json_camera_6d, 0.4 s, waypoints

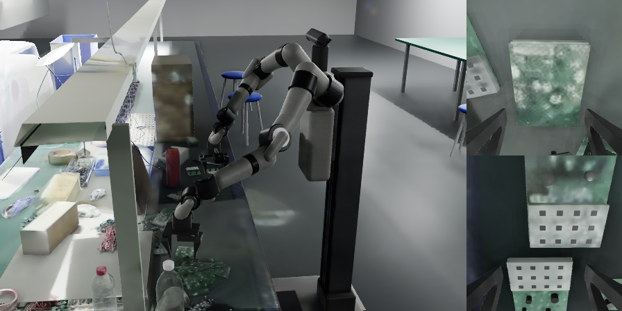R -83 69 2186, 0 95 32, -96 9 -26, 74. L -154 301 1533, -1 94 33, 100 3 -5, 72. Camera 828, 0 -94 -34
{"right": {"position": [-0.083, 0.069, 2.186], "rotation": [0.275, 0.309, -0.910, -0.961, 0.090, -0.260], "gripper": 0.074}, "left": {"position": [-0.154, 0.301, 1.533], "rotation": [0.054, -0.333, 0.941, 0.998, 0.029, -0.047], "gripper": 0.072}}

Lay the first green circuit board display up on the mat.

{"right": {"position": [-0.083, 0.069, 2.185], "rotation": [0.274, 0.300, -0.914, -0.962, 0.088, -0.260], "gripper": 0.075}, "left": {"position": [-0.153, 0.305, 1.537], "rotation": [0.057, -0.334, 0.941, 0.998, 0.024, -0.051], "gripper": 0.073}}
